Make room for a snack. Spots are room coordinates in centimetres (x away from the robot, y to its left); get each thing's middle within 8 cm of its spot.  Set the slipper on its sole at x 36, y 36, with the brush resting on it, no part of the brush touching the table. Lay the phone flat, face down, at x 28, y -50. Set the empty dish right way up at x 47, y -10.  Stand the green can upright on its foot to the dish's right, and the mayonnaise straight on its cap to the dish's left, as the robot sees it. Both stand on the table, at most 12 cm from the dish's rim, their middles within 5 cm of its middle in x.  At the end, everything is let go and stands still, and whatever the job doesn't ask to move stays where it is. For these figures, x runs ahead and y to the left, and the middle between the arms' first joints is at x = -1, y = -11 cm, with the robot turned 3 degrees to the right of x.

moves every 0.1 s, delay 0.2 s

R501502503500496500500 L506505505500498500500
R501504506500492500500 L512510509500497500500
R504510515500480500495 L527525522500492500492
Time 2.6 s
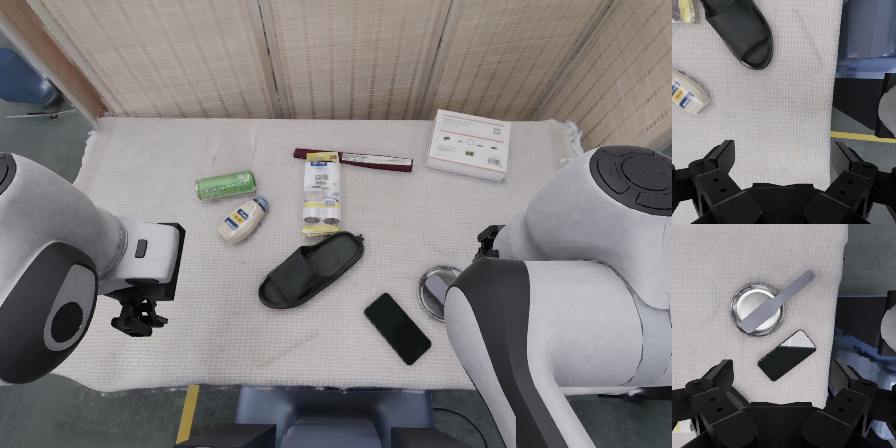C566 R555641284501600499503499400085e554554167 L431641285500600499501499400085e430554169

R506516523500471501495 L542539532499489500492
R508522531499462501493 L556553542498486499488
R509526535498458500500 L564562547497484499493
R509528538497455500487 L567565551496482499488
R509528540497454500490 L568565554496482499493
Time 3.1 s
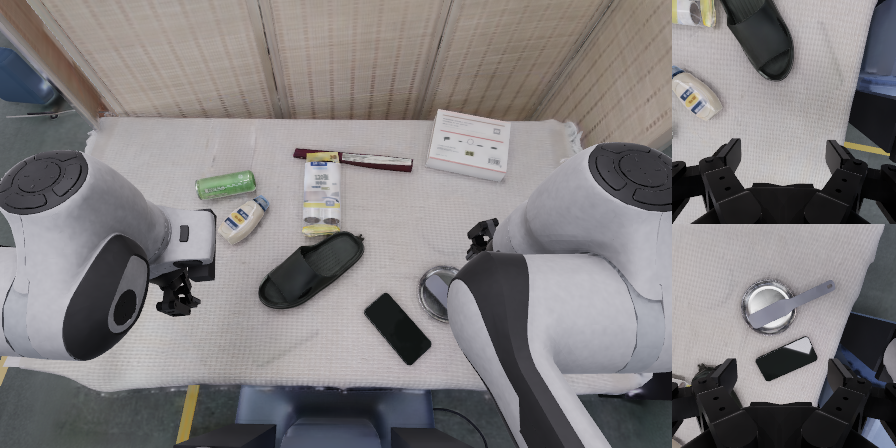C566 R557645291500600501540501408075e557552175 L445653296499600503516503401068e432550184

R509528541497454499493 L569564557496481498489
R510528541498454499500 L569564558497481498493
R510531533498453499500 L567564559497482498483
R509535526498453499500 L566565559497482499488
R509541512499453499500 L558558552497484499490
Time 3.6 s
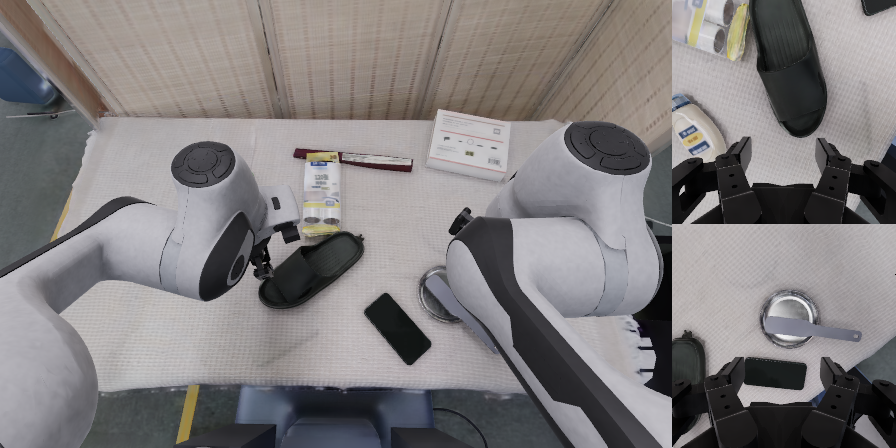C566 R559653302500600501580501440066e560548189 L466672313499600502535502406055e436548214

R507546501499453499500 L550550546498486499500
R506551490499453499500 L533535532498491499500
R505555482499453499500 L518520521499495500500
R504556478500453499500 L507509513
R504556477500453500500 L502503508
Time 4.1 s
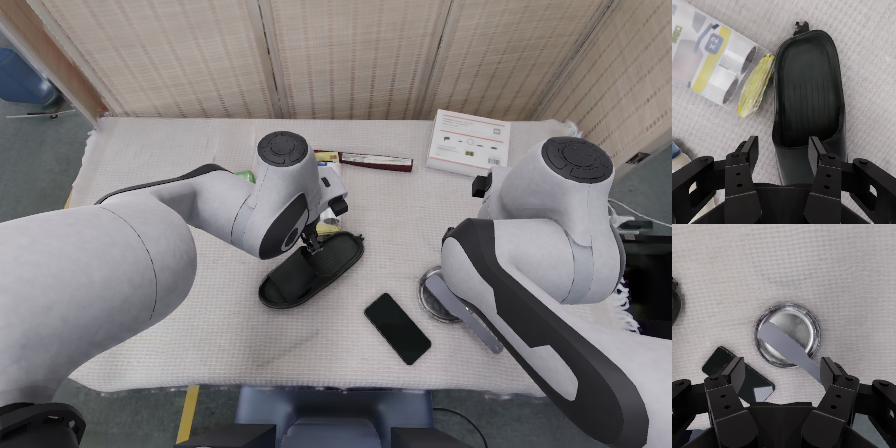C566 R561670302500600500600500500066e561547200 L482688326501600499549499413045e438555240

R504555477500453500500 L501501505
R504555477500454500500 L500502503
R504547481500461499500 L500503502
R503540484500467499500 L501503501
R502526490500479499500 L501503501
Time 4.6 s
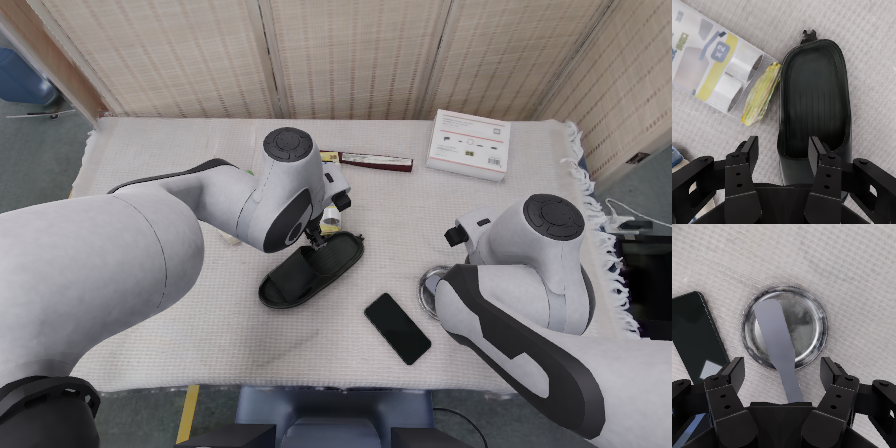C566 R563687295499600500586501551066e561547207 L482688328500600500550500413045e439557242

R501516495500487499500 L501502500
R501509498500493499500
R501506499500496500500
R501506499
R501506498
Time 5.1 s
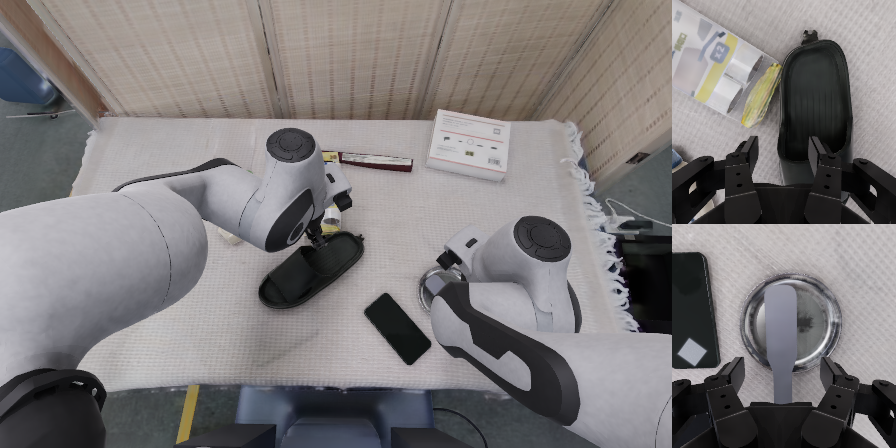C566 R563691293500600500579500562066e560547211 L483689328500600500550500413045e439557243

R500505498
R500504498
R500503499
hold
hold
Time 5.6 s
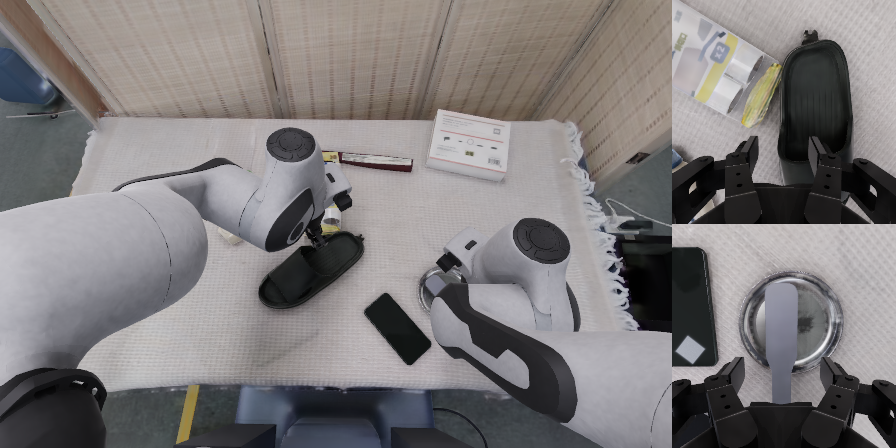C566 R563693293500600500577500563066e560547212 L483689328500600500550500413045e439557243

hold
hold
hold
R499504500 L500505500
R498508501 L500510500
R498519501 L500525501
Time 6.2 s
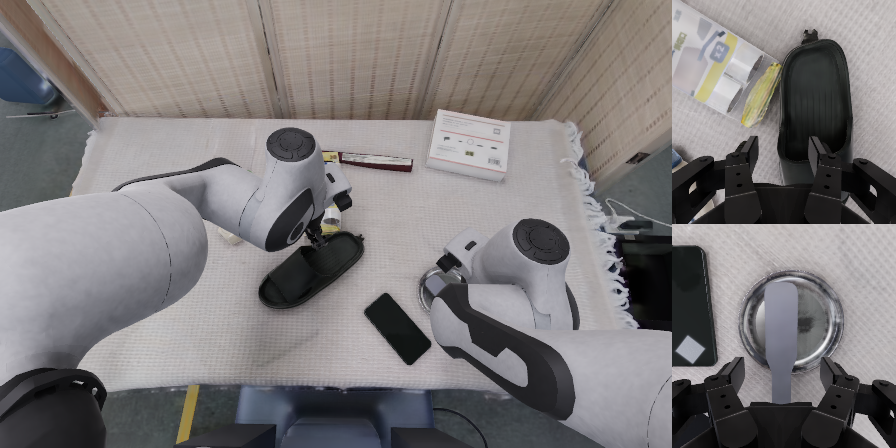C566 R563693293500600500577500563066e560548214 L482689328500600500550500413045e439558244

R498528500 L501540501
R499535500 L502550502
R500538500 L504555503
R501532501 L504546503
R501524502 L505533504
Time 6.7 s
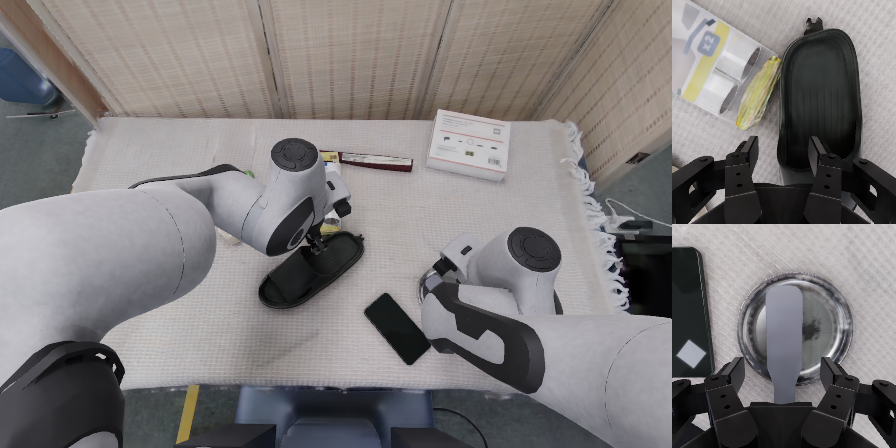C566 R562701293498600501578501563066e556549221 L481699327498600499549500413045e440561248

R500514504 L505518506
R499507506 L505508507
R498502506 L505503507
R498500506 L504502506
R497501505500499500460 L503503505502500498460
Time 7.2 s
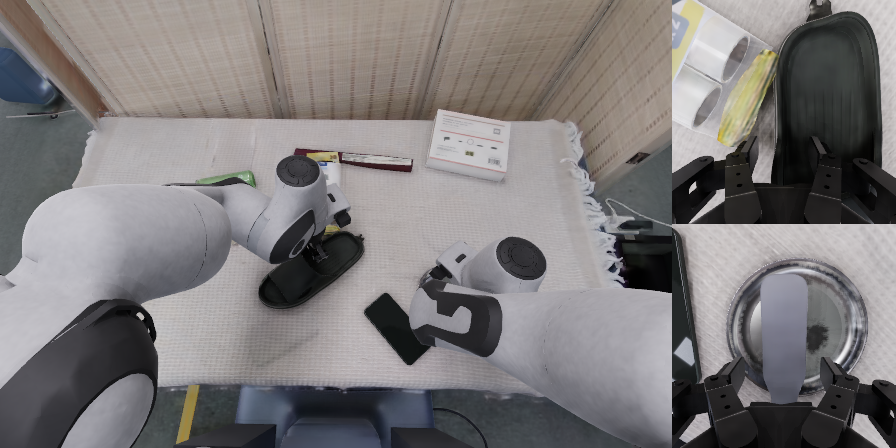C566 R563707292500600500578500563066e552551229 L482707327499600498549499413045e441565254

R497502504500499500460 L503504504502500499460
R498503503500500500460 L502506503501500499460
R499504503500500500460 L502506501501500499468
R500502502499500500460 L502506501500500499477
R501501502499500500463 L501504501500500499487
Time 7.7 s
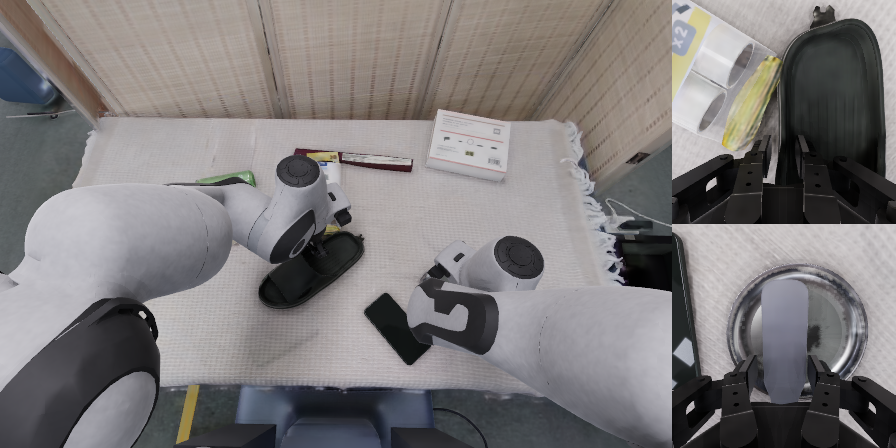C566 R562707293500600501578500563037e552552229 L482707328499600499549500413013e441565254

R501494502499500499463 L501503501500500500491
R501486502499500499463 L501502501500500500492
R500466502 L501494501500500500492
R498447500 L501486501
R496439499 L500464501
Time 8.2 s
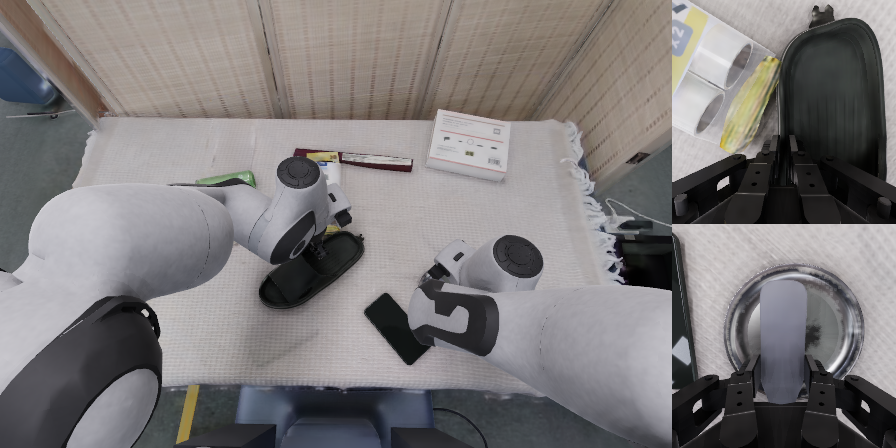C566 R563706293502600500576499565037e553551226 L483708328499600499549500413007e441565254

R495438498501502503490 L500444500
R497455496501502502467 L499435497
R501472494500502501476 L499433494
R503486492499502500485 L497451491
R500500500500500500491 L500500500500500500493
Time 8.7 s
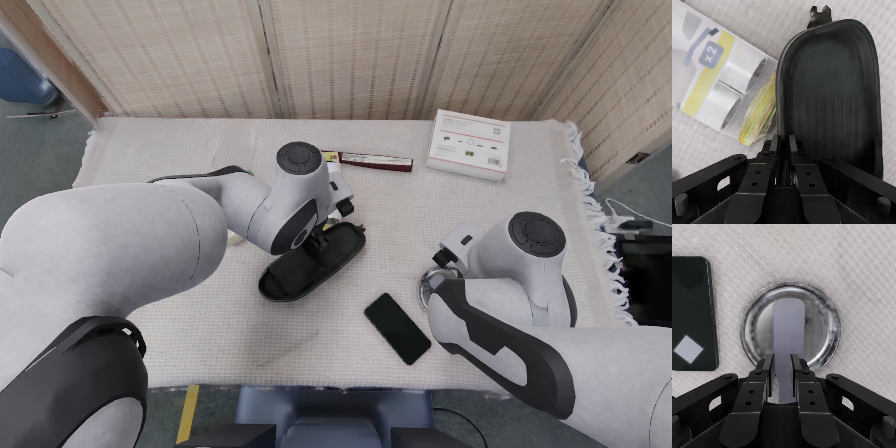C566 R561689295499600501576500565009e561547211 L484695331499600501550502413007e441562250

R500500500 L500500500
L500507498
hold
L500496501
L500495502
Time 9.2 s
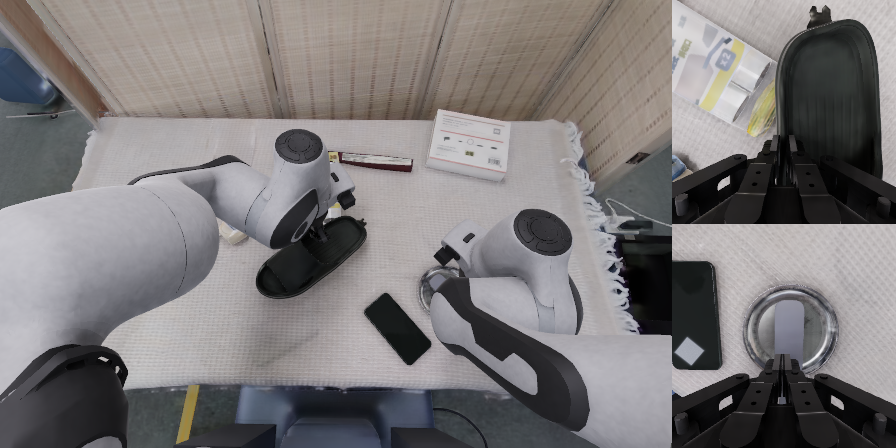C566 R561688295499600501576500565001e562547209 L484692331498600501550502413007e440559246

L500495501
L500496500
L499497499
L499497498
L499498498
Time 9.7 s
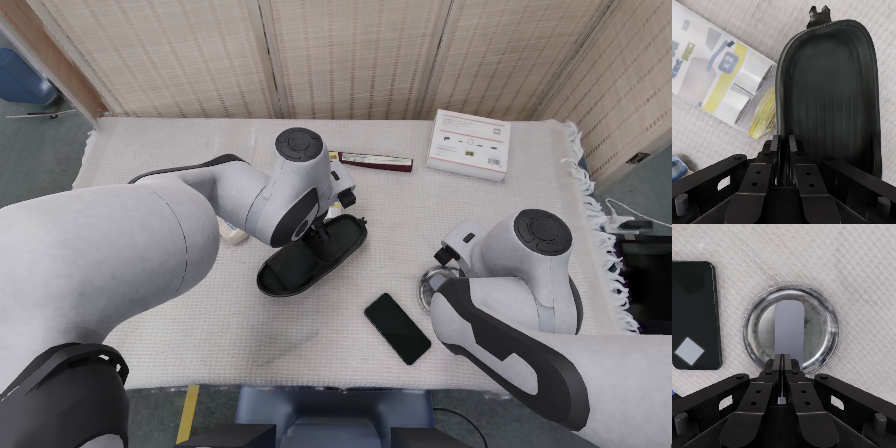C566 R561688295499600501576500565001e562547209 L484691332499600502550502414006e440560247

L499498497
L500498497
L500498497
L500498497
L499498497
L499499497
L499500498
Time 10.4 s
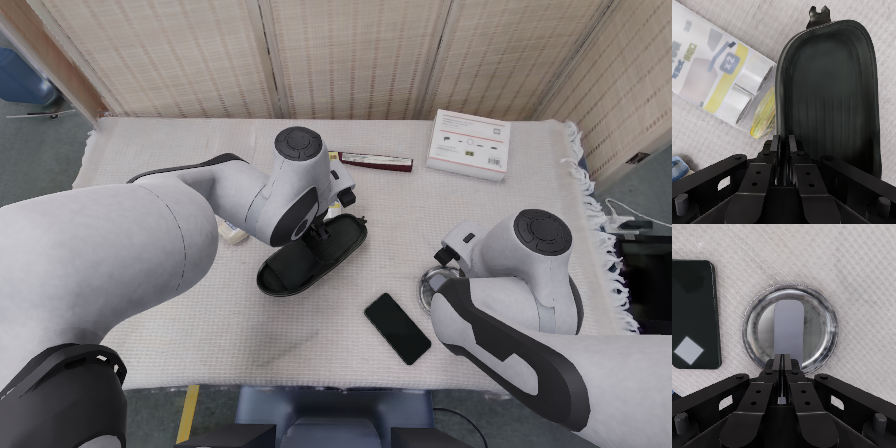C566 R561688295499600501576500565001e562547209 L484691332499600502550502414006e440559246

L499501498
L499501498
hold
hold
hold
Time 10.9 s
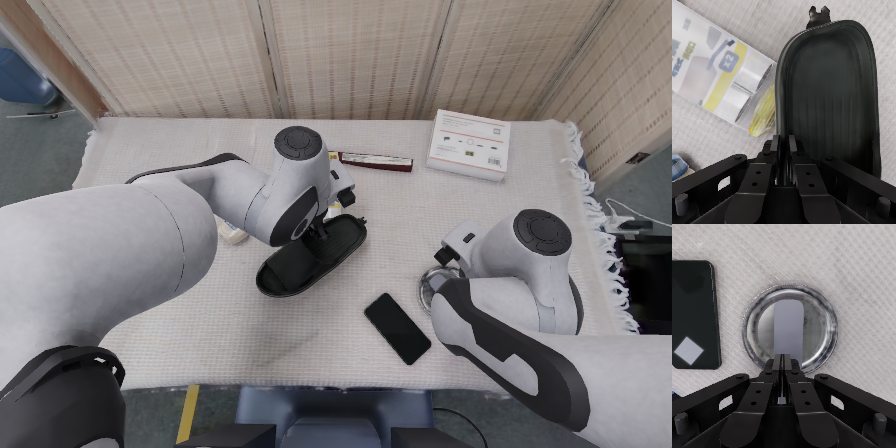C566 R561688295499600501576500565001e562547209 L484691332499600501550502414006e440559246

hold
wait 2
R500500500500500500540 L492500498501502500494
R500501500500500500540 L484500496500505501494
R500501500500500500540 L462501490499511501494
R500501500500500500540 L443501485499516501494
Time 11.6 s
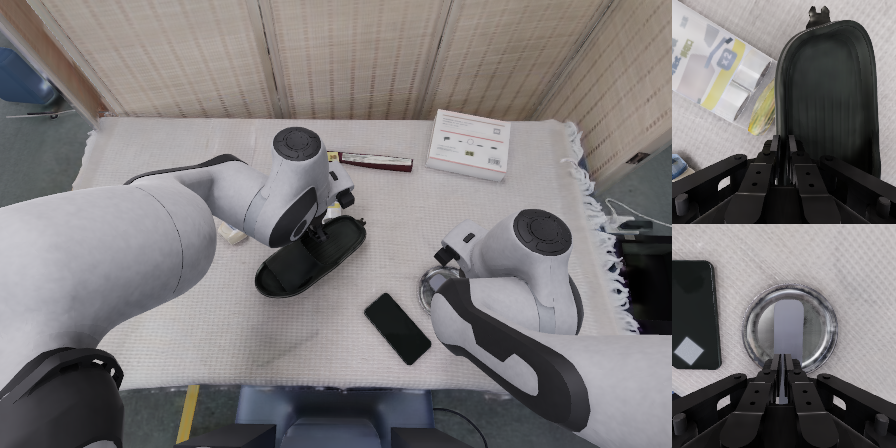C566 R561688295499600501576500565013e562547209 L482691331498600501548501413006e439558245

R500501500500500500540 L425501479498520501494
R500501500500500500536 L415500475498523501494
R503507499500500500527 L411499473498525501494
R505512497499501500519 L411499472498526501494
R509527496499501500510 L412499472498526501494
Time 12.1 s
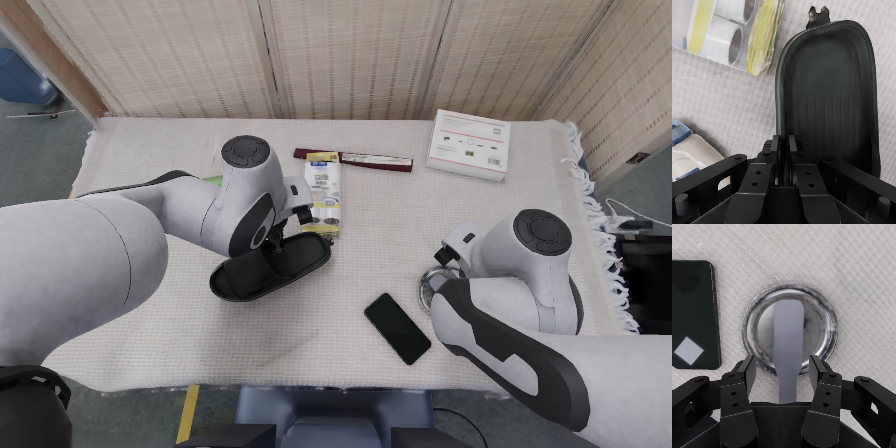C566 R561689295499600501576500565060e561548211 L453692322496600495522496403006e432554238

R511540495 L414499473498527501494
R510549495499500500500 L415500474498527501494
R509553495 L415500475498527500494
R507543498 L414500475498527500494
R505533500499499497500 L413501476498527501494
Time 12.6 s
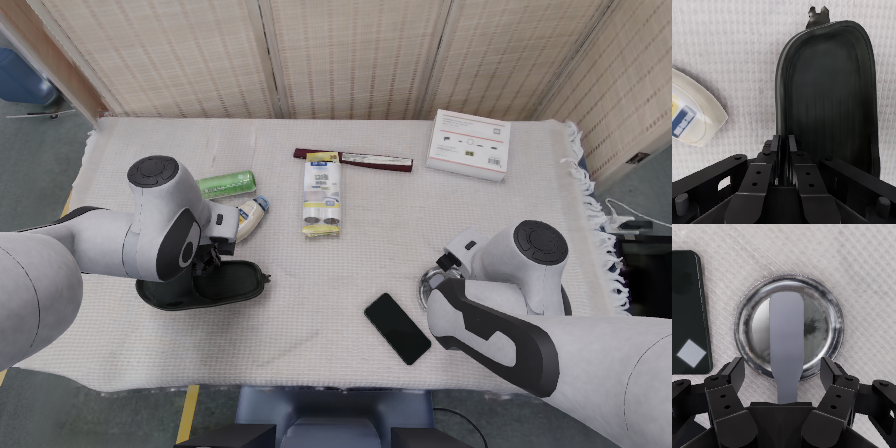C566 R564699294498600500578502562066e557549219 L423692312494599491492491401006e427551230

R503520502 L416504478498526501494
R502510505 L420507480498526502494
R501504505 L436518486498521502494
R501502504 L451529491498517502494
R500502503501498501460 L472539498499511501494
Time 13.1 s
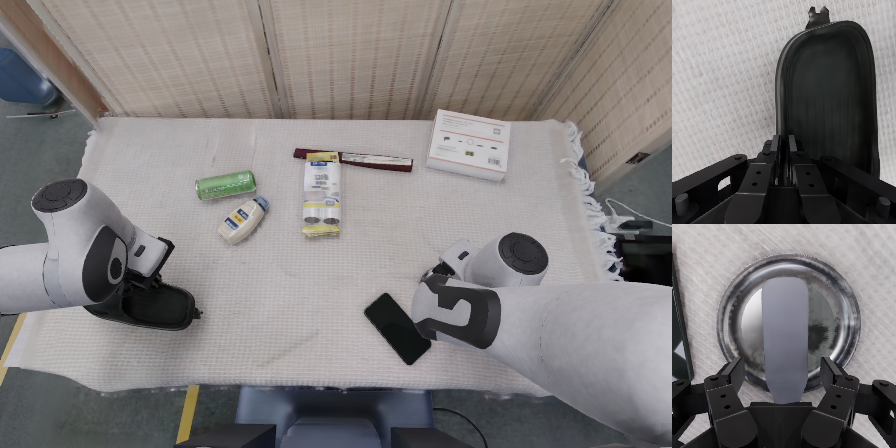C566 R565707293501600499578500562066e551552230 L390693300492599489461487409006e420551228

R500503502501498501460 L486547503499507501494
R501504502501499500460 L494542506500505501494
R502504501500499500460 L496533508500503502494
R503504501500500500460 L495521509
R503503500500500500463 L494512511
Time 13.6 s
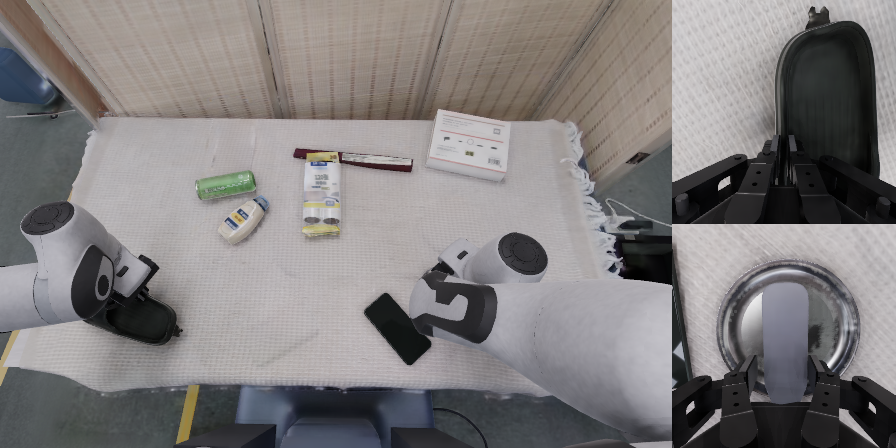C566 R564708294500600500577500563037e551552231 L386704297493599488455486412006e416553233

R503502500500500500463 L493507512501501502532
R503501500500500500463 L494507512501500502532
R503494500 L494507511501500502530
R503486500 L495508509501500502521
R503466500 L495508508501500502512
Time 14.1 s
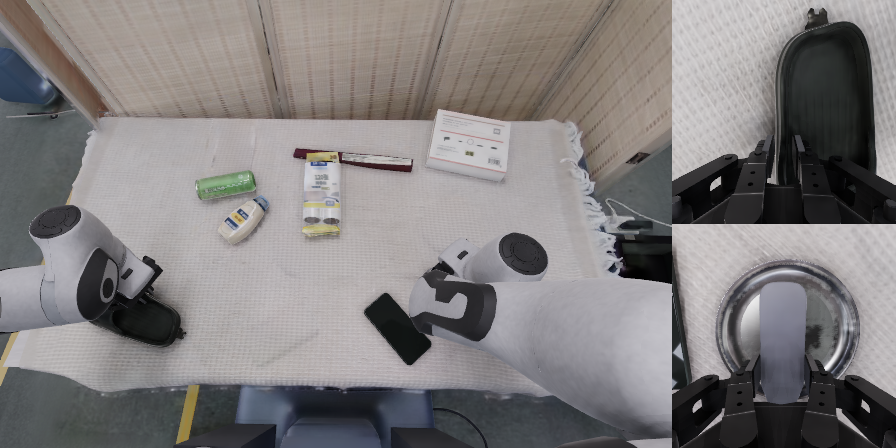C566 R564708294500600500577500563037e552552229 L386706298492599489454486412026e415554236

R501447499 L495508508
R496439498 L495508508
R493439496501502503490 L495508508
R494455494501502503490 L496508507
R497472492501502502490 L498507506
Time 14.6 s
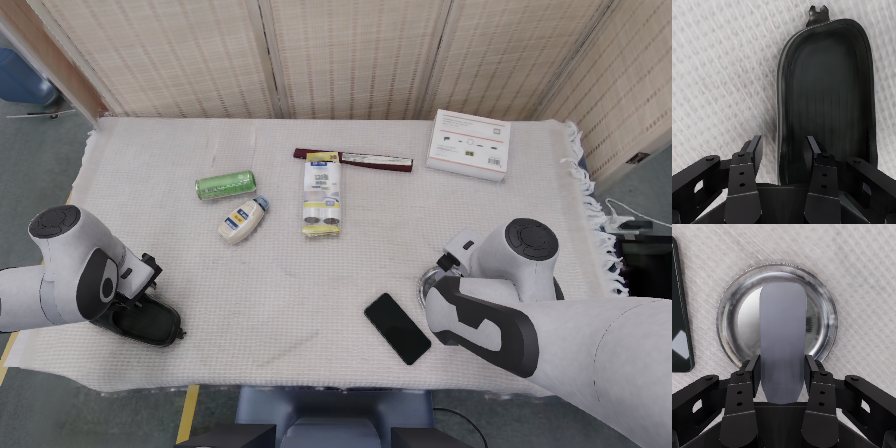C566 R566695296502600499576499565037e557549220 L385706298492599489454487412038e415555237

R499486491 L500505504
R500494490 L501502503
R500497489
R500497490 L500498500
R500496492 L499497499
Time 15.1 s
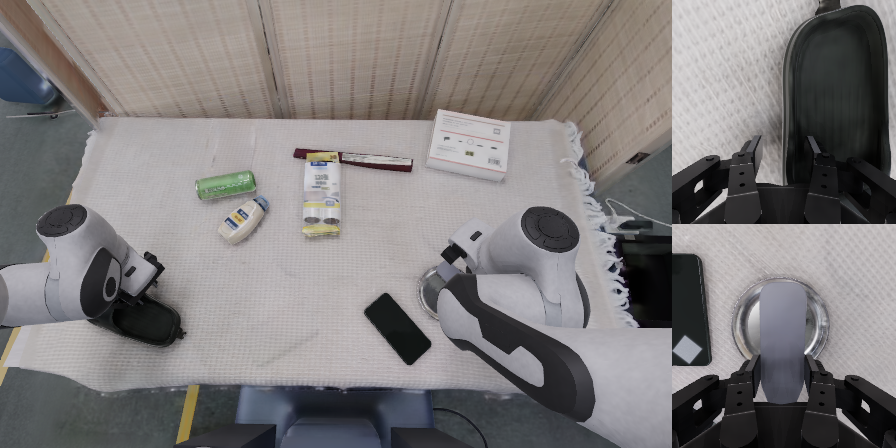C566 R565689296500600500576499564037e562547210 L385708300491599489454486412038e414556239

R500496495 L499498498
R500497497 L500498498
R500498499 L500498498
L501498498
L501498498
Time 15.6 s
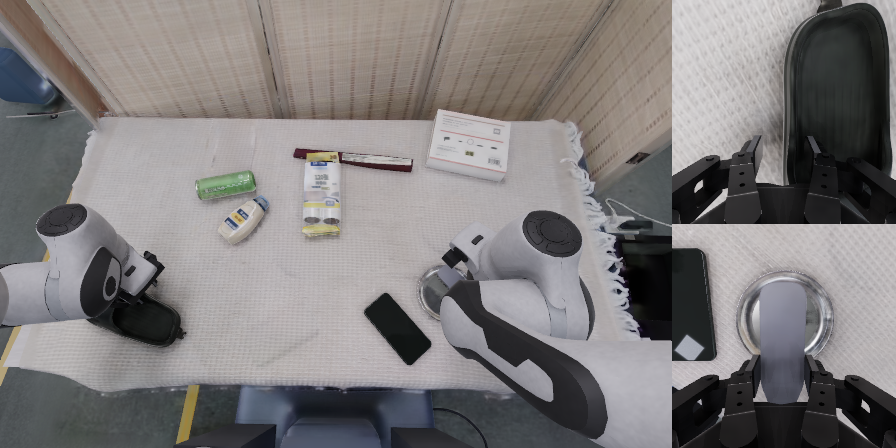C566 R565688294500600500577500563037e564547208 L384708300491599489455486412038e414556239

L501498498
L501498498
L501498498
L501498498
L501498498
L501499498
hold
